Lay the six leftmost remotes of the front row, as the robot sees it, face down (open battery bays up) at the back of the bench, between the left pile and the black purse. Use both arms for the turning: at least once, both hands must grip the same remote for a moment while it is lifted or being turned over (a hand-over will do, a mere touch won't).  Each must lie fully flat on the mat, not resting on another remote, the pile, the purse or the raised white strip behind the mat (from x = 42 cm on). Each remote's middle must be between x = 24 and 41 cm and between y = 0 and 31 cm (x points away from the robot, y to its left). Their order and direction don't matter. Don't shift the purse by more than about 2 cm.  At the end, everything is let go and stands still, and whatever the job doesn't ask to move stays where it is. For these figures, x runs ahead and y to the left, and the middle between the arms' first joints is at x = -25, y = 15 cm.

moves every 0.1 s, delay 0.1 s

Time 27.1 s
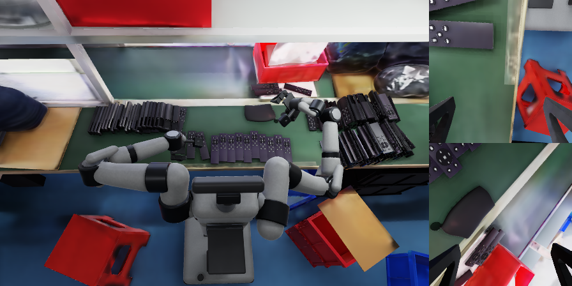C563 R572736419446574540435433537089e606723321 L460766375498600502504502400089e409678319

R449514520493493503500e487490532
R447514516494492501500e486489531
R446514511494491498500e485486530
R447516507494491496500e484484529
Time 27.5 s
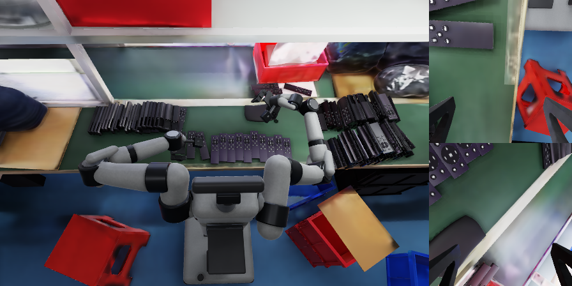C563 R551746425441577524432437538089e601720333 L460766375498600502504502400089e409678319

R449516503495491494500e484483527
R453517499496491492500e484482525
R459518495497490491500e484480523
R465518492498490490500e484480521
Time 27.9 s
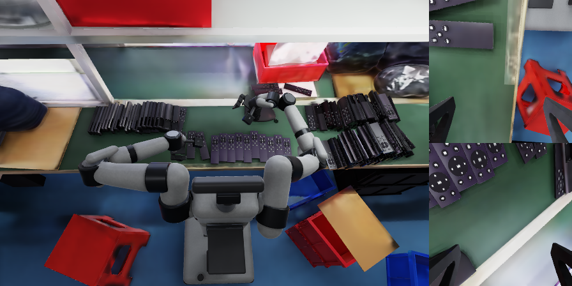C563 R531756423448585508421448533089e594713343 L460766375498600502504502400089e409678319

R472518492498491488500e484480519
R478518492499491487500e483479517
R483517492500492487500e484479515
R490516493501492487500e486480512
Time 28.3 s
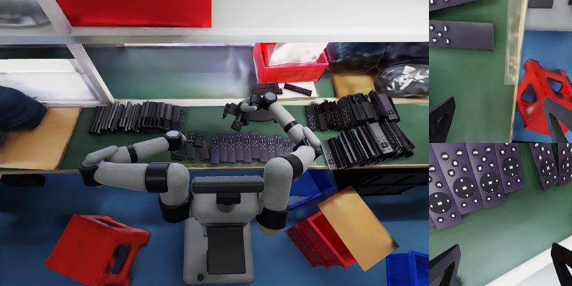C563 R522767417464593498409465522089e588706349 L460766375498600502504502400089e409678319

R496514494502493487500e486481511
R500513495502493487500e487482509
R503511497502494488500e488484508
R504509499503495489500e489485507
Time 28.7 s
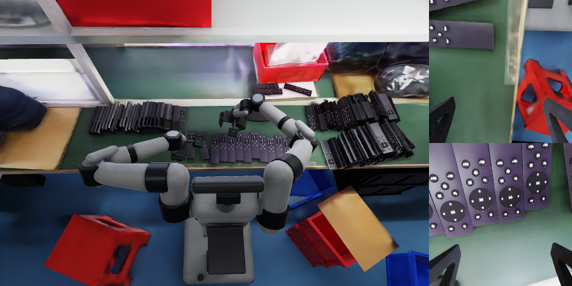C563 R522776412486599496402486511089e583698353 L460766375498600502504502400089e409678319

R506507500503495491500e491487505
R506504501502496492500e492489504
R506502502502497494500e493491503
R503501502502497495500e495493502
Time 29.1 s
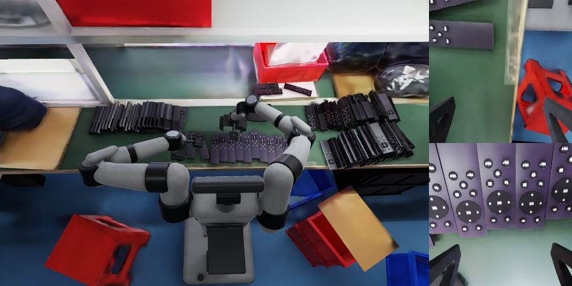C563 R525779411498600499400498505089e580694355 L460766375498600502504502400089e409678319

R501500502501499498500e497496502
R499499503e498498501
R499499502
R498498501
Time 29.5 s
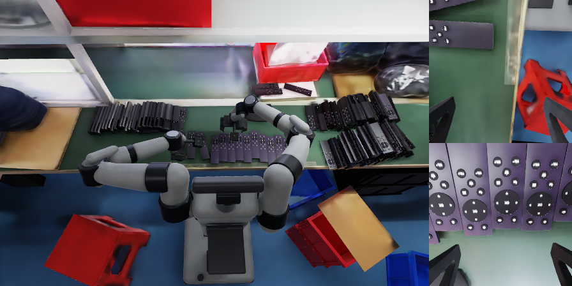C563 R526779412500600499400500504089e579693355 L460766375498600502504502400089e409678319

R497498501
R497498501
R498499501
hold
hold
